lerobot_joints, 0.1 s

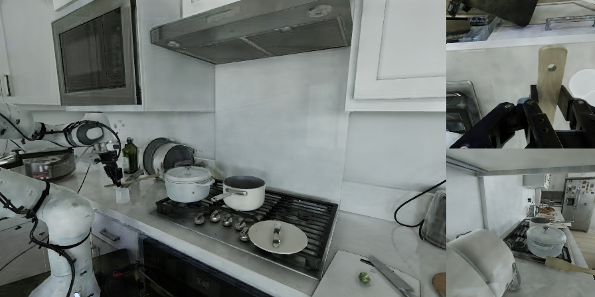R joints 18 -53 41 -153 27 115 18, 185 310 135, 18 3 -98, -32 95 -3, 24. Camera 69 -796 477, 54 83 -17, 84 -55 0
{"j1.pos": 18.2, "j2.pos": -52.6, "j3.pos": 41.2, "j4.pos": -153.3, "j5.pos": 26.8, "j6.pos": 115.1, "j7.pos": 18.2, "grip.pos": 28}

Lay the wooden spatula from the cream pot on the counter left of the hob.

{"j1.pos": 13.8, "j2.pos": -42.9, "j3.pos": 44.1, "j4.pos": -154.1, "j5.pos": 27.5, "j6.pos": 126.2, "j7.pos": 13.6, "grip.pos": 0}
